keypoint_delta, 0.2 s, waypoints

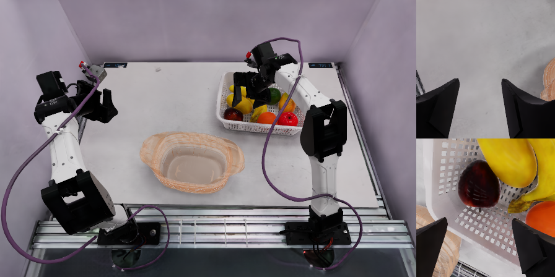R 118 801 642, -40 87 28, 92 35 19, 84. L -338 692 546, 34 58 74, 91 0 -42, 58. Camera 933, -2 85 52, 100 2 0

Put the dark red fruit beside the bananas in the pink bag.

R497529501491485514487500498 L500500500503500498495500502
